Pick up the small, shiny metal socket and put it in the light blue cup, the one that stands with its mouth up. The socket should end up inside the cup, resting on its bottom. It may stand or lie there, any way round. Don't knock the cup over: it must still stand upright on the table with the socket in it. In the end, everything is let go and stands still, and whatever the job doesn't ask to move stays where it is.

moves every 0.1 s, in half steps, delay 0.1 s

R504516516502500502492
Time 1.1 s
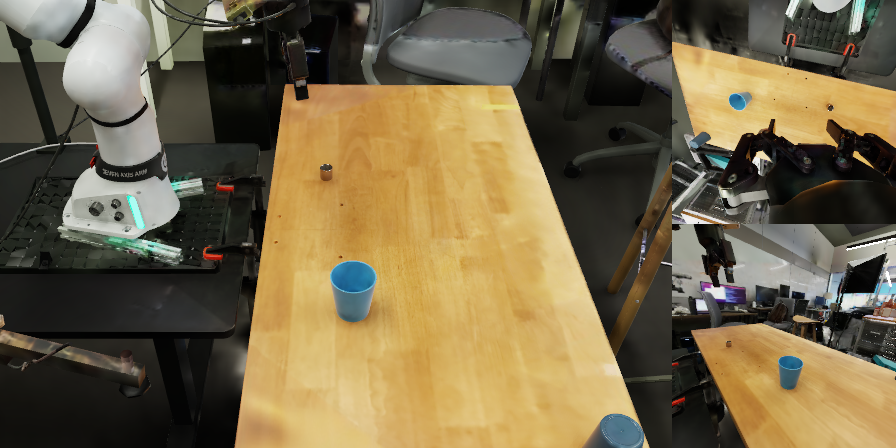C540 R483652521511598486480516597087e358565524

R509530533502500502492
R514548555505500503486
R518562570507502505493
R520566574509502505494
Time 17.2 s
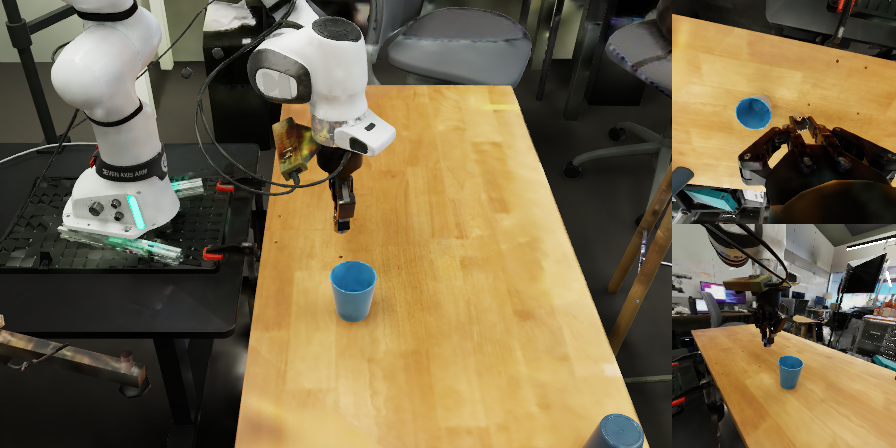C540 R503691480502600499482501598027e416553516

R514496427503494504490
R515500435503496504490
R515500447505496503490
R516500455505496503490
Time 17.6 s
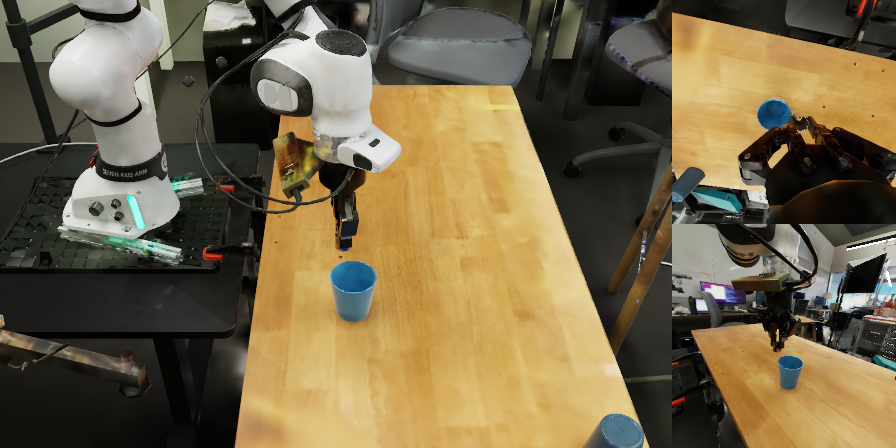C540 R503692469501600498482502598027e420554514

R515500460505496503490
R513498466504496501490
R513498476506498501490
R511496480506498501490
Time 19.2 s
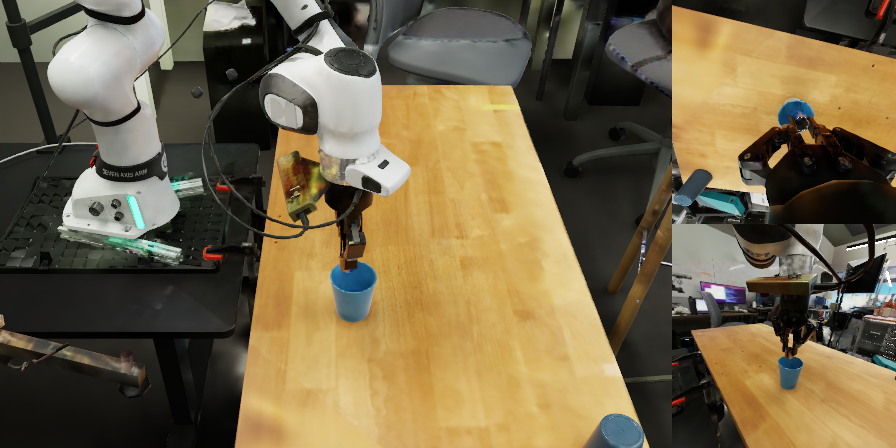C540 R505692459500600499480501598027e426556511

hold
hold
hold
hold
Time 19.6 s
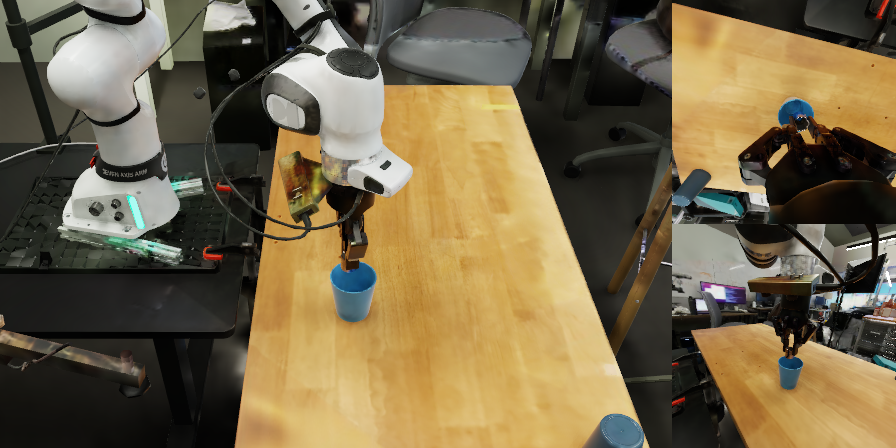C540 R506692459500600500480500598027e427556511

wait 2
R502520500
R504540499
R506558497
R507566495
R507564493
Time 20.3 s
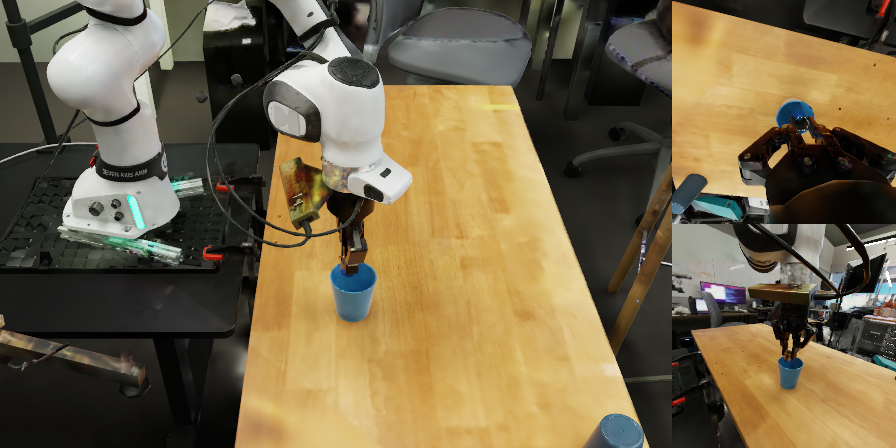C540 R506698460499600501480499598027e430558510

R507554493
R507542493
R509532493
R509526493
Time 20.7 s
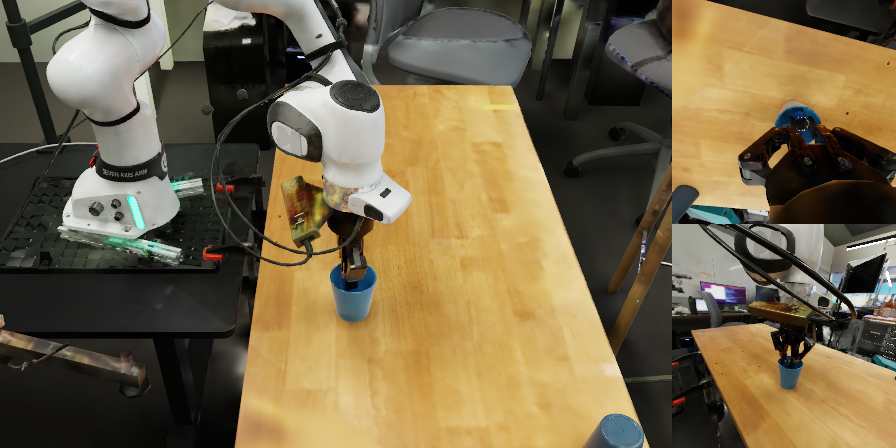C540 R506705460499600501480499598027e436560508

R507518493
R507518493
R507518493
R507520493
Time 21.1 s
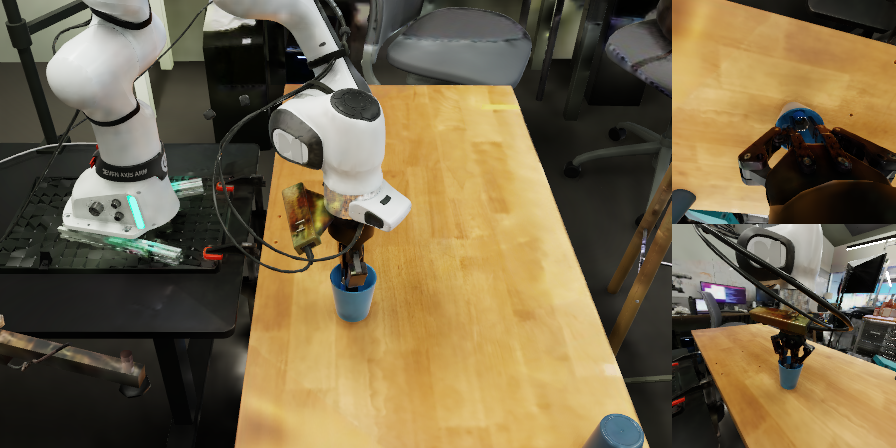C540 R506708460499600501480499598027e438561507

R507516493
R507512493
R507506493
R505504495
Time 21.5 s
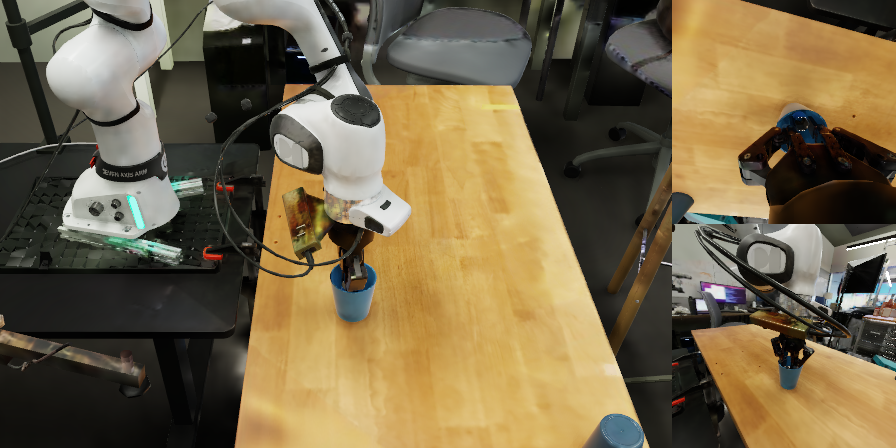C540 R506710460499600501480499598027e439562507

R505502495
R505502495
R503502495
hold
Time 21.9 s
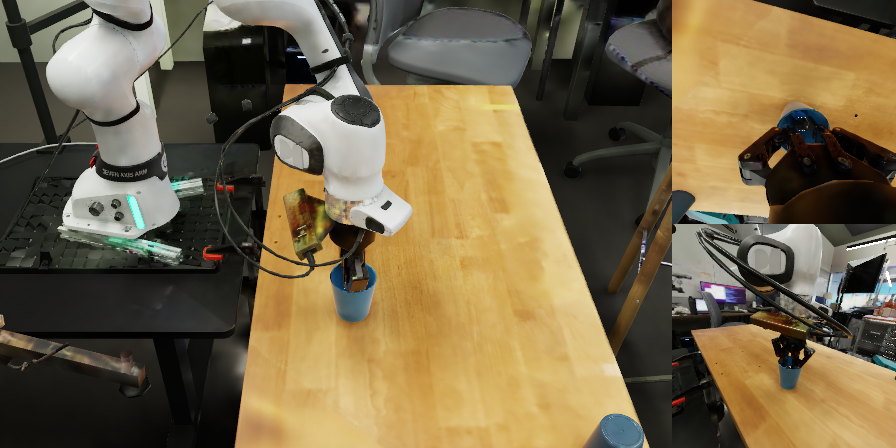C540 R507710459500600500480500598027e440562507

hold
hold
hold
hold
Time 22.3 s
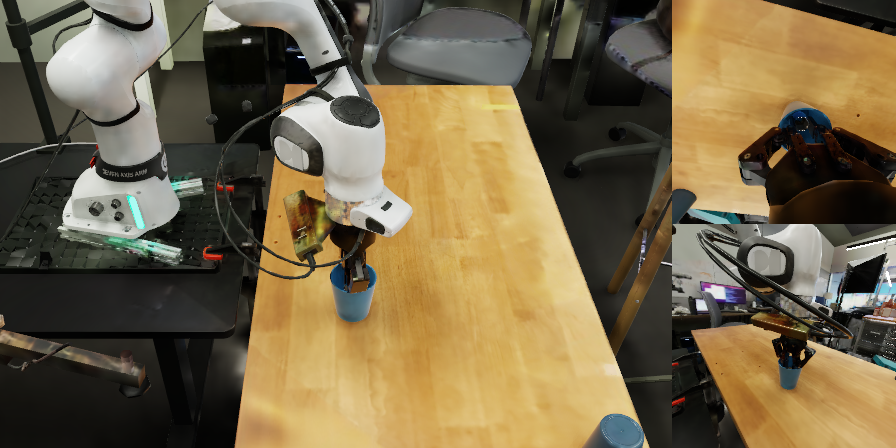C540 R507710459500600500480500598027e440563507

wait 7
R500498502502500500514
R500498502502500500505
R500498500500500500505
hold
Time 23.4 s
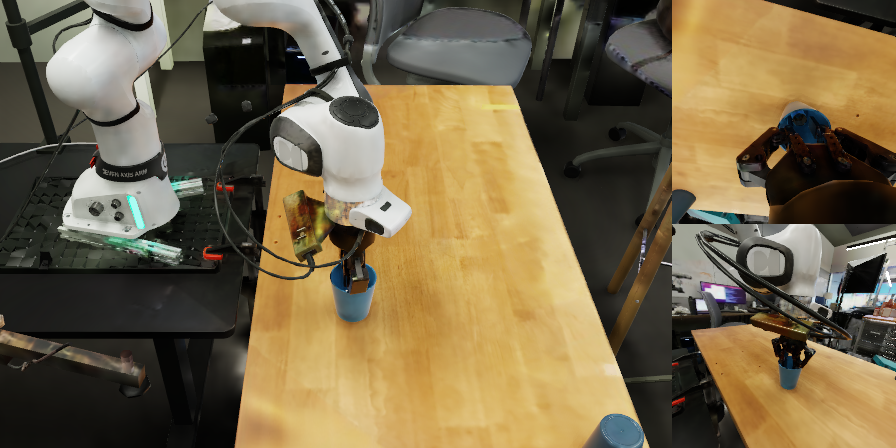C540 R507710459500600500480500598032e440563507

hold
hold
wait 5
R498486500
R498474500
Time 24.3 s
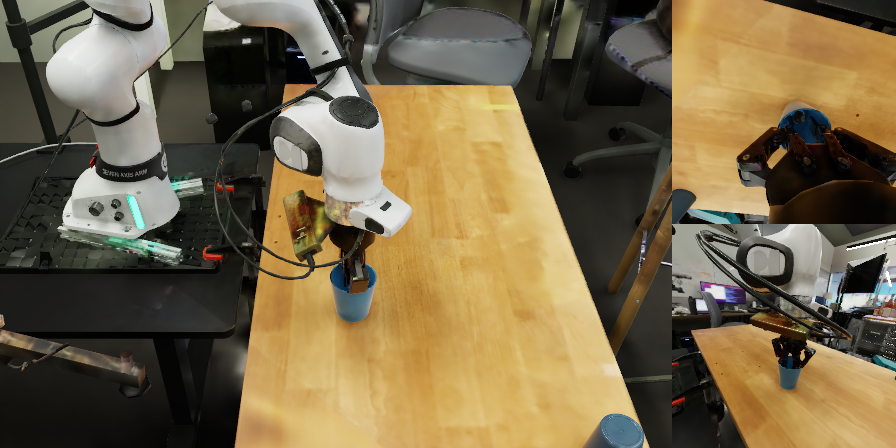C540 R507710459501600500480500598032e439562507

R496448501
R494426503
R490402503
R490386503
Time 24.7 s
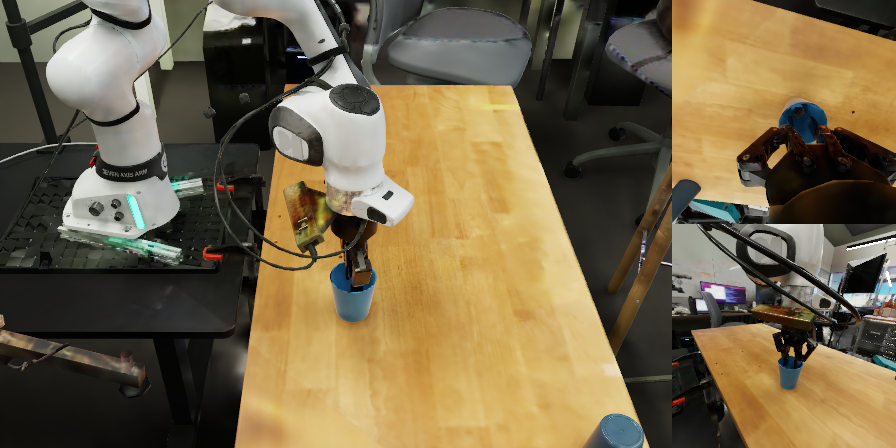C540 R508702459501600500478501598032e434559508

R490386503
R491392505
R493410505500504502512
R494426503501504504512
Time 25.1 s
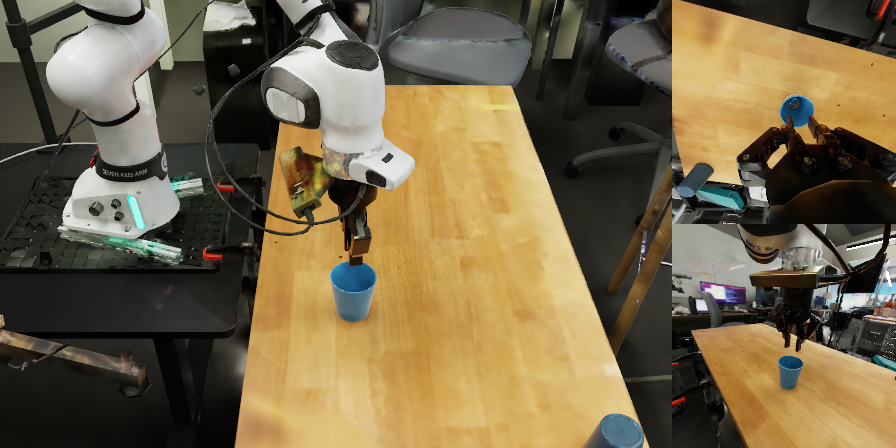C540 R507686459502600500478501598034e423555512

R496450503501504504540
R498466500501504504540
R498484500501504504540
R498494498501504506535
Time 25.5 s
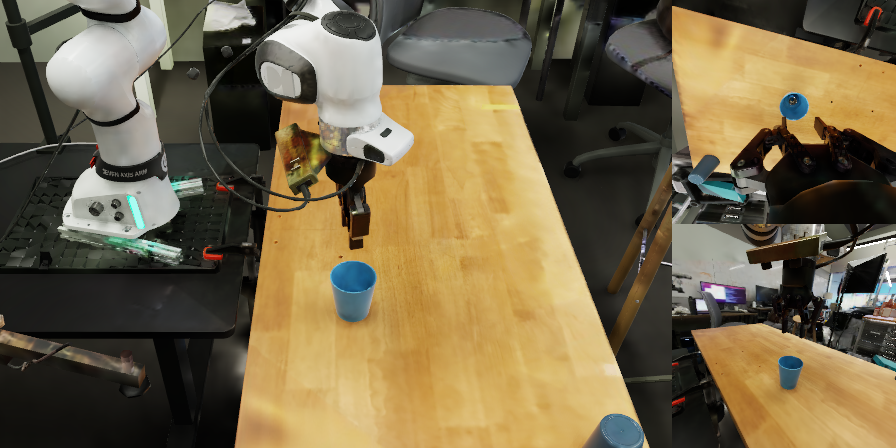C540 R507679459503600500479501598061e418554514

R500498498501504506527
R500498498501504506518
R502498498501504504509
hold
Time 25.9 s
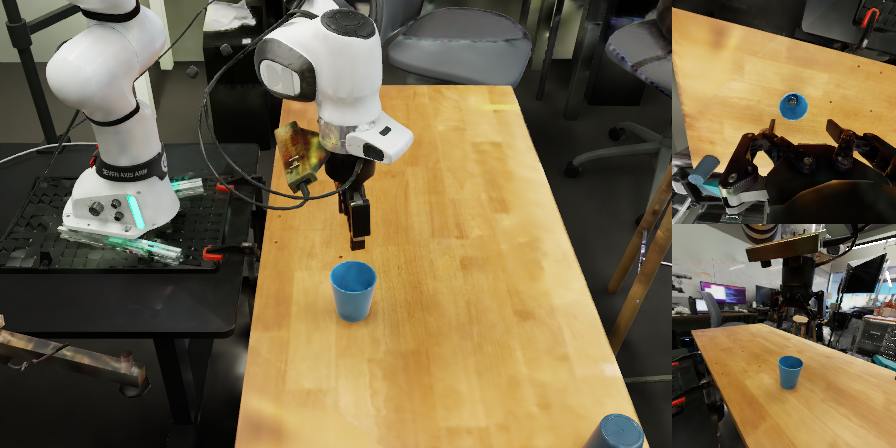C540 R506679459502600500479500598087e417554514

hold
hold
R504504499
R502504498
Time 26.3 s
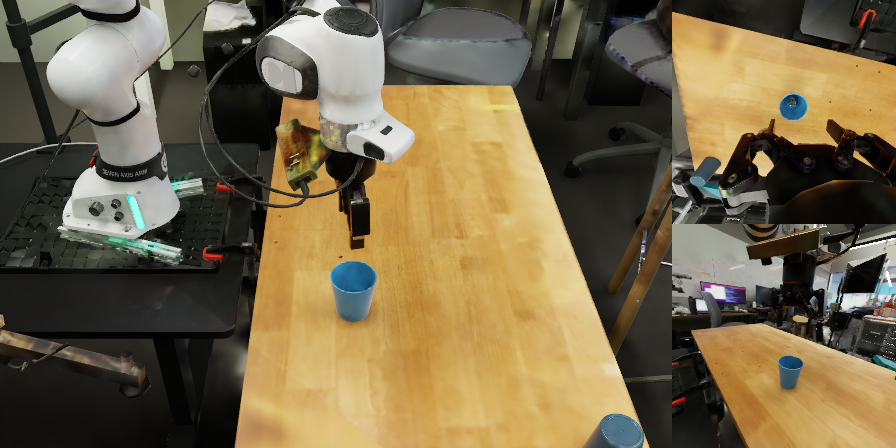C540 R506678459501600500480500598087e417554514

R502506498
R502504498
hold
hold
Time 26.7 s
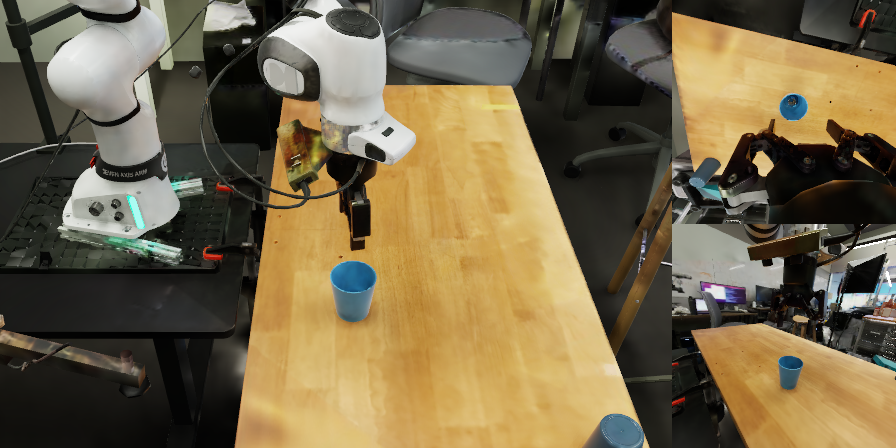C540 R506678459501600500481500598087e418554513

hold
hold
hold
hold
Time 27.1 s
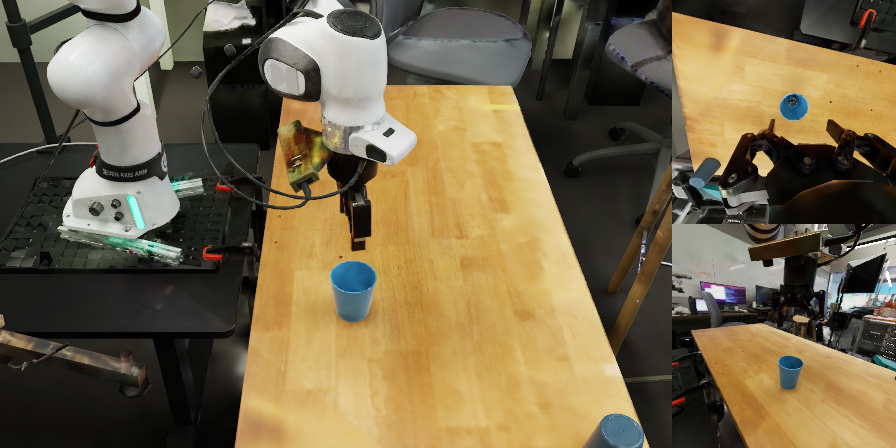C540 R506679459501600500481500598087e418554513

hold
hold
hold
hold
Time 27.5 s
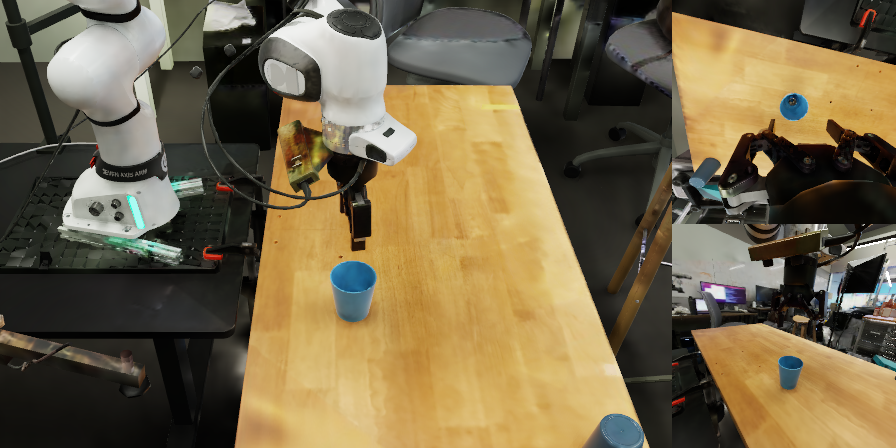C540 R506679459501600500481500598087e418554513

hold
hold
hold
hold
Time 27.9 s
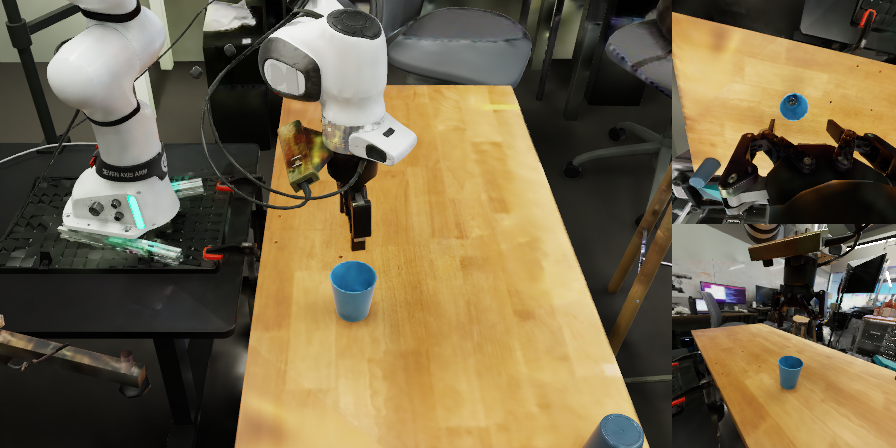C540 R506679459501600500481500598087e418554513

done
